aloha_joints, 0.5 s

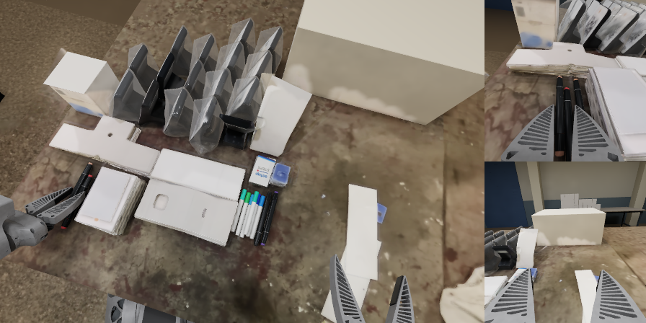R joints -145 -6 38 -160 47 -20 -15, 329 -458 224, 87 -32 -37, -36 -93 -5, 119. L joints 75 54 10 -112 -57 43 1, 566 219 24, 66 -36 -67, -40 -91 10, 33. Camera 386 -205 710, 34 -7 -94, -8 -100 5
[1.309, 0.935, 0.179, -1.958, -0.994, 0.744, 0.015, 0.27, -2.529, -0.107, 0.670, -2.797, 0.814, -0.347, -0.267, 0.99]

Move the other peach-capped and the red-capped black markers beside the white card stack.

[1.308, 0.934, 0.177, -1.961, -0.997, 0.753, 0.017, 0.29, -2.529, -0.107, 0.670, -2.797, 0.814, -0.347, -0.267, 0.99]
